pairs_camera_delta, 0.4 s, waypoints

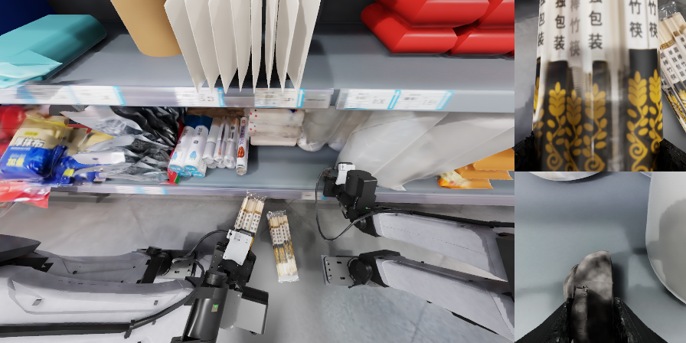R 300 32 596, 5 -37 93, 100 4 -4, 28. L -60 243 453, 12 -3 99, 95 31 -10, 68. Camera 740, 0 -50 -87

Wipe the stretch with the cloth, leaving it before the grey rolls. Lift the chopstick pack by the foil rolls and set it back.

R: position x=+25 y=+26 z=-2 rotation rx=-2.0 ry=+6.8 rz=+13.3 grip=-28 | L: position x=-34 y=+40 z=+11 rotation rx=+2.0 ry=+1.3 rz=-6.0 grip=-41
